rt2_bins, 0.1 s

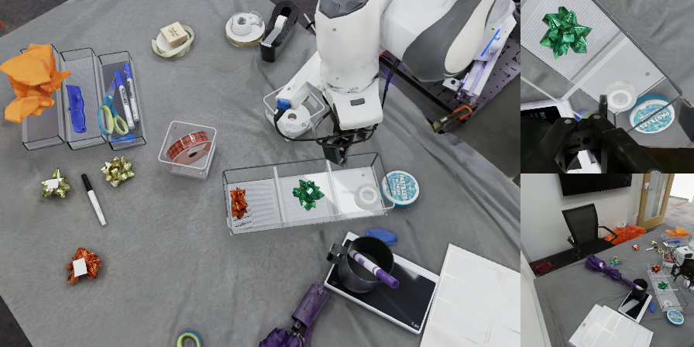R 449 58 124, -6 21 -98, -99 -16 3, 67. Camera 863 257 863, -30 -34 -89, -75 66 0

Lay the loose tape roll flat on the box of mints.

0 128 133 125 128 127 133 61
